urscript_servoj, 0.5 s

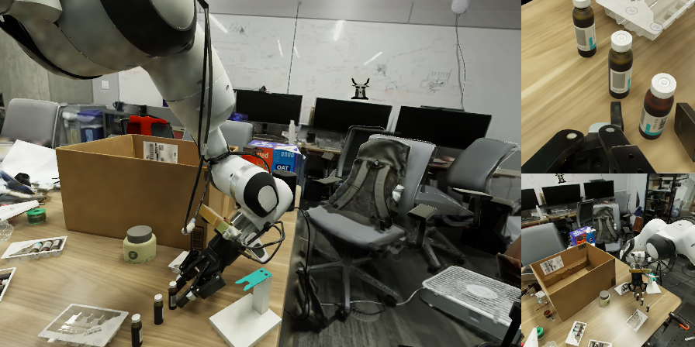R joints -6 60 -16 -86 29 90 6, 453 -69 32, -62 52 -58, 66 75 -3, 37. Camera 27 -302 449, 95 17 -27, 20 -97 9
servoj([-0.0964, 1.0511, -0.2840, -1.4952, 0.5140, 1.5625, 0.1033])
rq_move(141)

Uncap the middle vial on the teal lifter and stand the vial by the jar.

servoj([-0.0938, 1.0383, -0.2744, -1.5290, 0.5274, 1.6112, 0.0811])
rq_move(139)
